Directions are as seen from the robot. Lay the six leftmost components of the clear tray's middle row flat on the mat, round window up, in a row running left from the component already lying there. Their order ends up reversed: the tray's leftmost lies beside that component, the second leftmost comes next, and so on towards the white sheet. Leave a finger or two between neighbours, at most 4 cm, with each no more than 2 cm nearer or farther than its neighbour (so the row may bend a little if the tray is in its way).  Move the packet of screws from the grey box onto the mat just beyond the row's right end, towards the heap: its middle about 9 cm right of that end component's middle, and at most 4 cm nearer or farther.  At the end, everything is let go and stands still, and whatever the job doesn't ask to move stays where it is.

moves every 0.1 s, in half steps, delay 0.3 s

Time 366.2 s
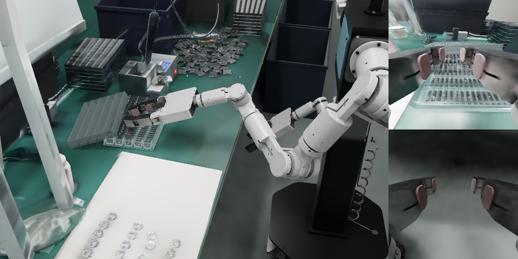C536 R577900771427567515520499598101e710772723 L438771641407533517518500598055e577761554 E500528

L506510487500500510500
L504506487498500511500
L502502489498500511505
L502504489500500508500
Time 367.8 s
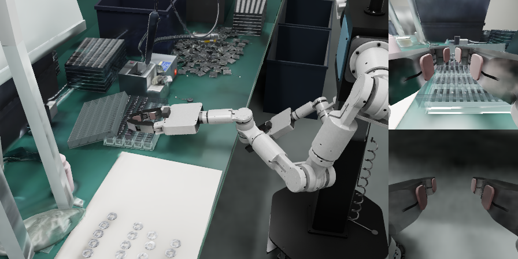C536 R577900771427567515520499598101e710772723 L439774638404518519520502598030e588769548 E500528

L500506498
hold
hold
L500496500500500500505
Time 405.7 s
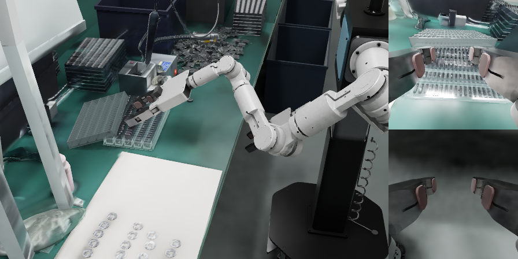C536 R576900771427567515519499598101e710772723 L441774651419557514515496599101e563742566 E500528

hold
hold
L498500502
L496502503
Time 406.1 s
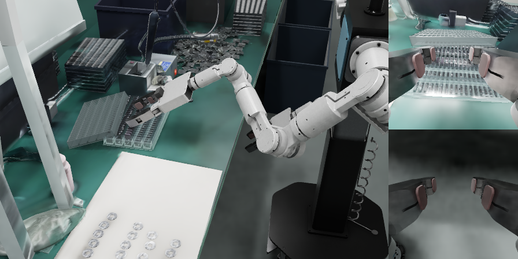C536 R576900771427567515519499598101e710772723 L441774651418556514515497599101e565745567 E500528

hold
L500504502
L500506500
L500504500
hold
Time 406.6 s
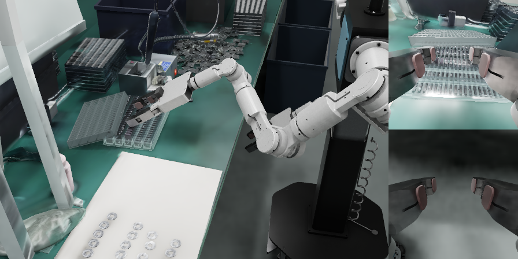C536 R576900771427567515519499598101e710772723 L441774652418556515515496599101e565745567 E500528

L500504500
L500506500
L500504500
L500504500
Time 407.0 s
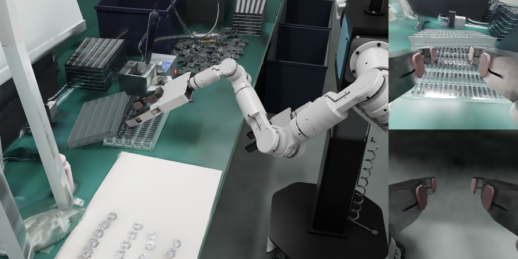C536 R576900771427567515519499598101e710772723 L441774652418555515515496599101e565745567 E500528

L500506500e509508504
L500504498e509508504
hold
hold
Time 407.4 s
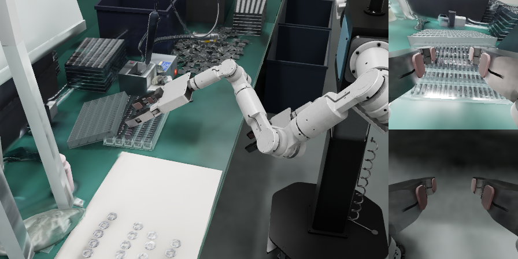C536 R576900771427567515519499598101e710772723 L440775652418555515516497599101e565745567 E500528

hold
L500498502
hold
L498494500
L498490500
L496488501
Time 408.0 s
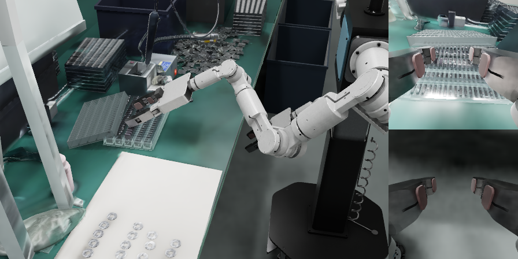C536 R576900771427567515519499598101e710772723 L440775652418555515516497599102e566746567 E500528

L496488501
L498484500
L500480500
L498486488501500506472
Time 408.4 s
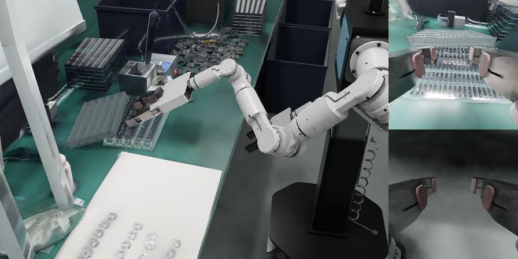C536 R576900771427567515519499598101e710772723 L440774652418555515516496599101e565745567 E500528

L495494476500502512472
L496502470498502513500
L496502472500502510500
L495502475500500510500
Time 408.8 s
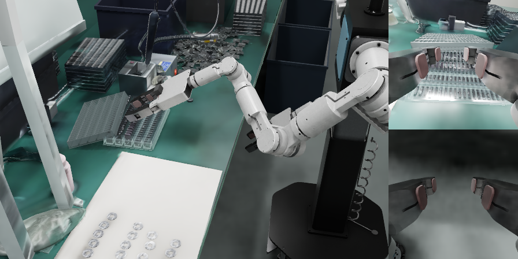C536 R577900771427567515520499598101e710772723 L439771649415551516516497599070e566747564 E500528

L496500478500500510500e526530487
L500504482498502513483e540544484
L504508481499500516483
L507508484501500516500
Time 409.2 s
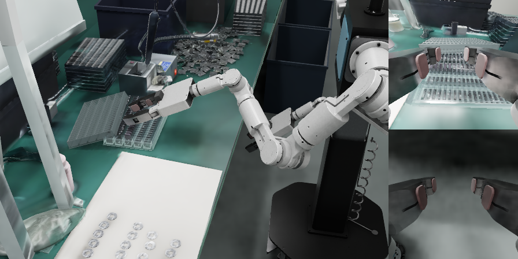C536 R577900771427567515520499598101e710772723 L438771645412545516517498598072e569753558 E500528

L505508485499502516500
L502506489498502509500e533528493
L502508489499500506485e537528501
L504508491502500512484
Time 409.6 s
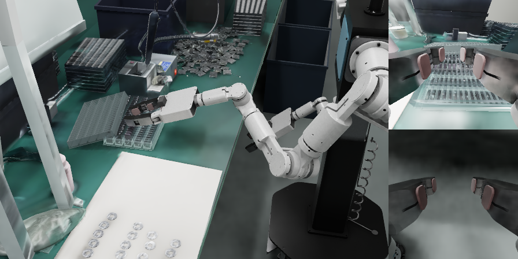C536 R577900771427567515520499598101e710772723 L439771642407533517518500598054e576760554 E500528

L504508489500502512500
L504508487498500511500
L502504489498500511500e528518497
L503506493500502508500e530518498
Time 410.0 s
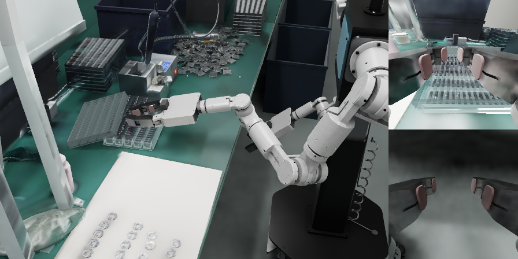C536 R577900771427567515520499598101e710772723 L439771640405525518519500598033e582765551 E500528

L502508491501500506500
L501506494499500504495
L499506496498500500494
L498506498
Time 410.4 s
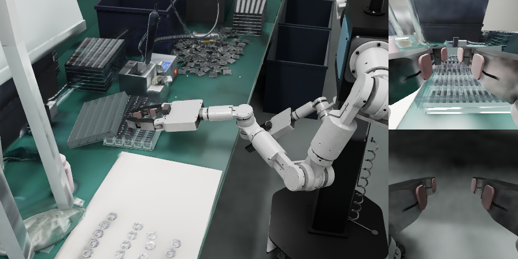C536 R577900771427567515520499598101e710772723 L440772639404518519520502598035e587768548 E500528

L498502498
L500504498500500502505
L500504498500500502505e513506506
L500504498e511506506
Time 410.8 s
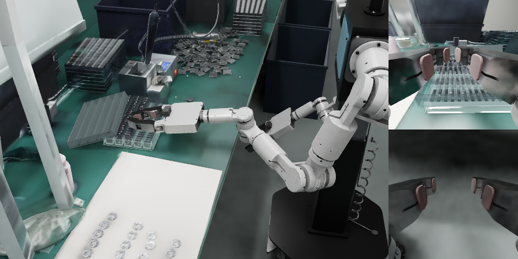C536 R577900771427567515520499598101e710772723 L440773638403518519519503598030e588769548 E500528

L500506498
L498504498
L498504498498500502506
L500504498
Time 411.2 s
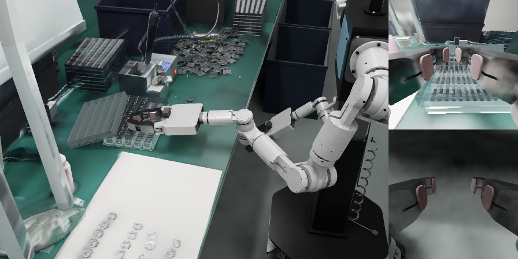C536 R577900771427567515520499598101e710772723 L439774638403518519519502598024e589770548 E500528

hold
hold
hold
L500500500500500500505
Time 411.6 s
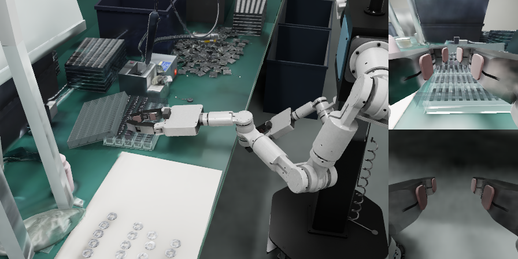C536 R577900771427567515520499598101e710772723 L439775638403517519519503598027e589770548 E500528

hold
hold
hold
hold
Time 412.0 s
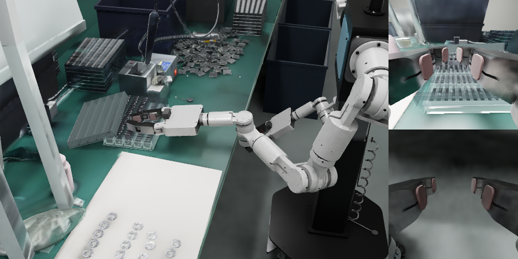C536 R577900771427567515520499598101e710772723 L439775638403517519519503598032e589770548 E500528

L500500500500500500506
hold
hold
hold
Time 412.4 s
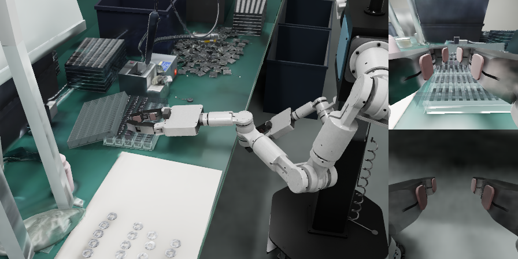C536 R577900771427567515520499598101e710772723 L439775638403517519519503598032e589770548 E500528

L500500500500500500505
L500500502500500500505
hold
hold
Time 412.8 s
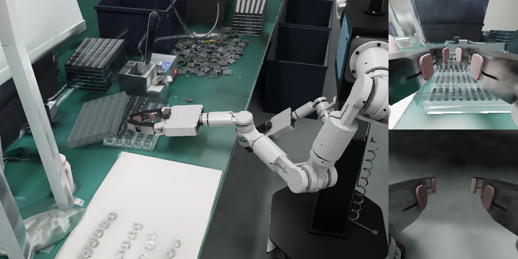C536 R577900771427567515520499598101e710772723 L439775638403517519519503598032e589770548 E500528

hold
hold
L500500500500500500506
hold
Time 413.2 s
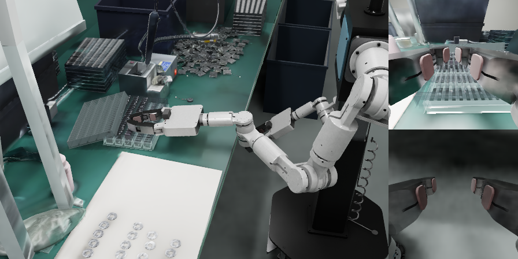C536 R577900771427567515520499598101e710772723 L439775638403517519519503598028e589770548 E500528

hold
hold
hold
L500498500500500500505
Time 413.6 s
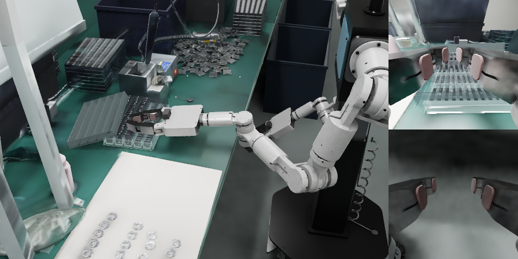C536 R577900771427567515520499598101e710772723 L439775638403517519519503598026e589770548 E500528

hold
hold
hold
L500500500500500500505
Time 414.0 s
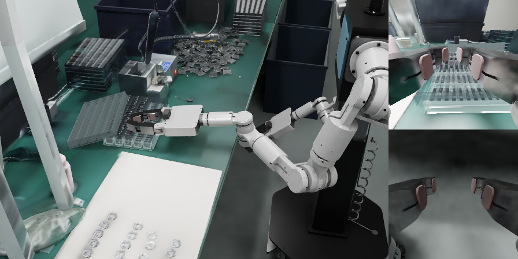C536 R577900771427567515520499598101e710772723 L439775638403517519519503598029e589770548 E500528

L500500500500500500505
hold
hold
hold
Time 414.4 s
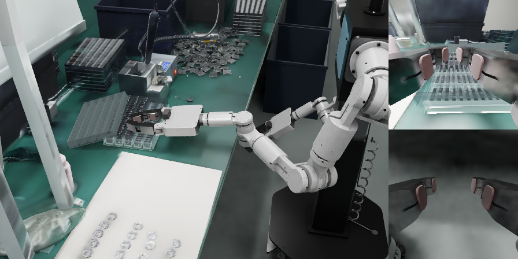C536 R577900771427567515520499598101e710772723 L439775638403517519519503598033e589770548 E500528

hold
L500500500500500500505
hold
hold
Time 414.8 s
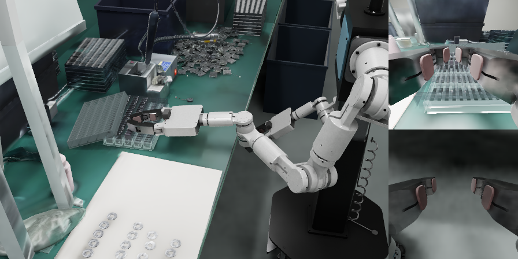C536 R577900771427567515520499598101e710772723 L439775638403517518519503598033e589770548 E500528

hold
hold
L500500500500500500505
L500500500500500500505
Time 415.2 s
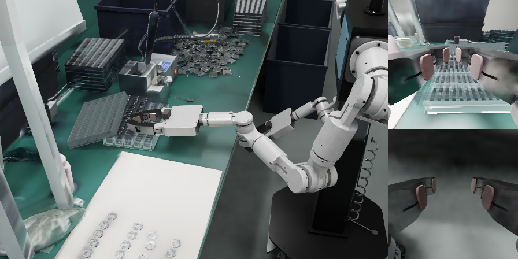C536 R577900771427567515520499598101e710772723 L439775638403517518519503598025e589770548 E500528

hold
hold
hold
hold
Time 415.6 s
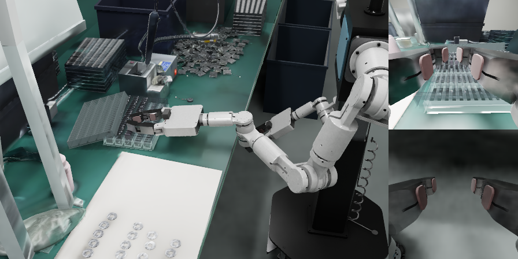C536 R577900771427567515520499598101e710772723 L439775638403517518519503598031e589770548 E500528

L500498500500500500505
hold
hold
hold
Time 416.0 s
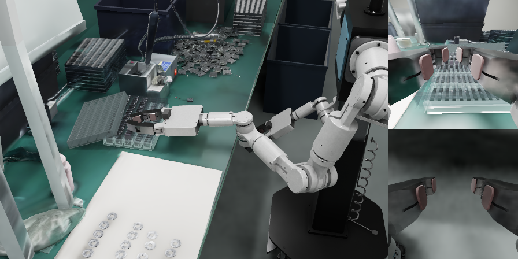C536 R577900771427567515520499598101e710772723 L439775638403517518519503598033e589770548 E500528

hold
L500500500500500500506
hold
hold
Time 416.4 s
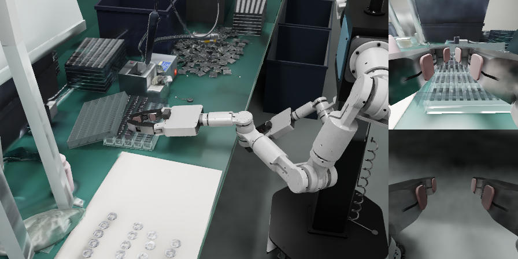C536 R577900771427567515520499598101e710772723 L439775638403517518519503598032e589770548 E500528

hold
hold
L500500500500500500505
hold
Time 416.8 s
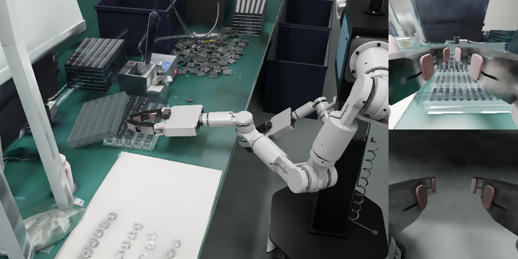C536 R577900771427567515520499598101e710772723 L439775638403517518519503598028e589770548 E500528

hold
hold
L502498498
L504498497500500500496
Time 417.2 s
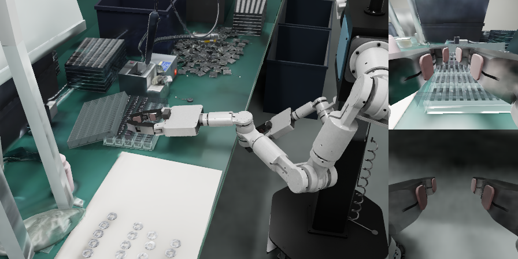C536 R577900771427567515520499598101e710772723 L439775638403517518519503598024e589770548 E500528

L504502499500500500486
L504504499500500500494
L504504499
L502502500
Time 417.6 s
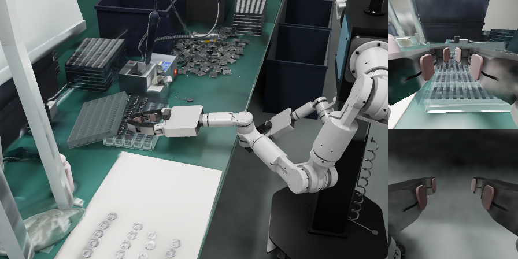C536 R577900771427567515520499598101e710772723 L440776637403517518519503598018e589770548 E500528

L502504500
L502506500
L500506498
L500504500
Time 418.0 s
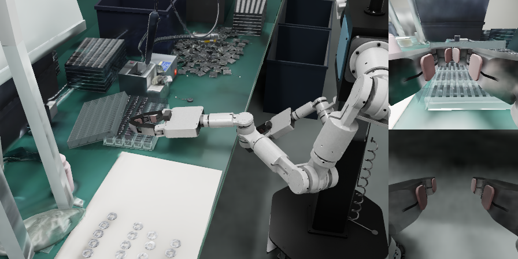C536 R577900771427567515520499598101e710772723 L440776637403517518519503598017e590770548 E500528

L500504500
L500504500
L500504500
L500506500
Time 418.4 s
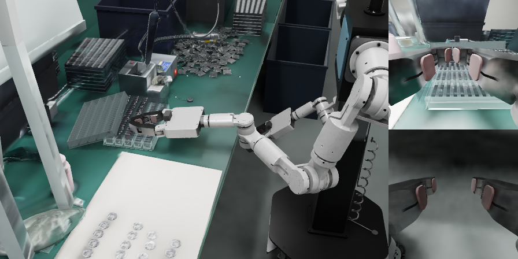C536 R577900771427567515520499598101e710772723 L440776637403517518519503598017e590771547 E500528

L500504500
hold
hold
L500500500500500500506
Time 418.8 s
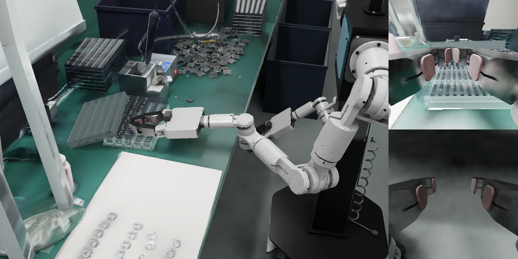C536 R577900771427567515520499598101e710772723 L440777637403517518519503598018e590771547 E500528

L500500500500500500506
hold
hold
hold
hold
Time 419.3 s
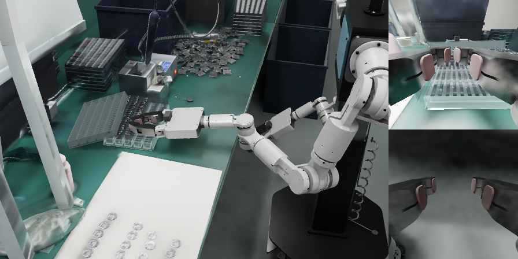C536 R577900771427567515520499598101e710772723 L440777637403517518519503598022e590771547 E500528

hold
hold
hold
hold
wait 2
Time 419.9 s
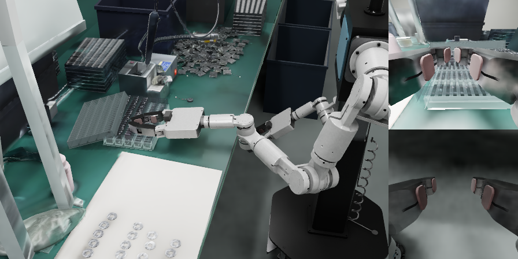C536 R577900771427567515520499598101e710772723 L440777637403517518519503598021e590771547 E500528

L500502498
L499502496
hold
L498500498
L496502501
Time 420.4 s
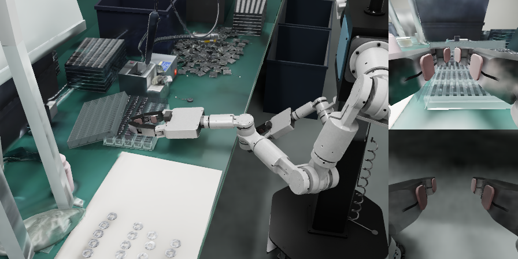C536 R577900771427567515520499598101e710772723 L440777637403516519519503598023e590771547 E500528

hold
hold
hold
hold
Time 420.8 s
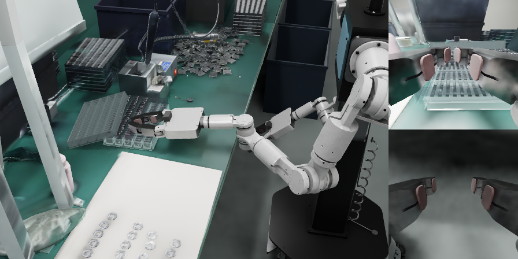C536 R577900771427567515520499598101e710772723 L440777637403516519519503598022e590770547 E500528

hold
L498500498
L496500499
hold
L498500498
L496502499
L496502501
L496500501
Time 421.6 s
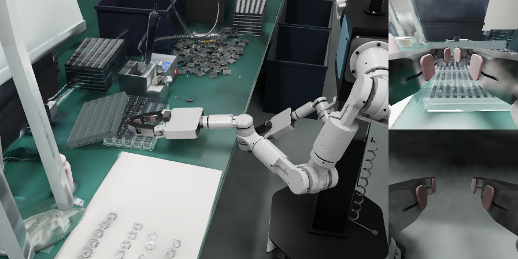C536 R577900771427567515520499598101e710772723 L439777637403516519519503598022e589770547 E500528

L496500501
hold
hold
hold
